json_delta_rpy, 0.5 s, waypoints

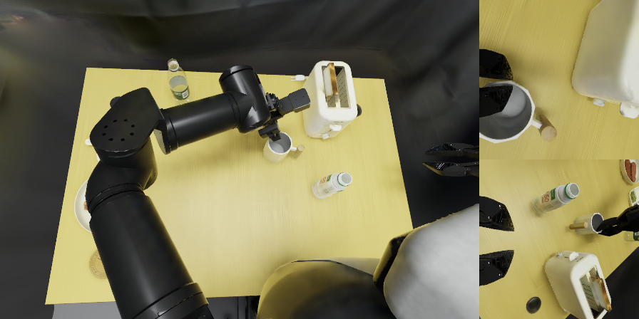R 330 -366 253, 27 59 -76, 91 -42 0, 27. L 464 17 93, 11 -41 -91, -97 -26 1, 7. Camera 150 201 866, 28 -7 -96, -2 -100 7

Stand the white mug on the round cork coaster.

{"right": {"position": {"x": -0.1, "y": 0.1, "z": -0.2}, "grip": 0.30}, "left": {"position": {"x": 0.1, "y": 1.7, "z": 24.5}, "rotation": {"roll": 0.5, "pitch": 0.0, "yaw": 0.0}, "grip": 0.00}}
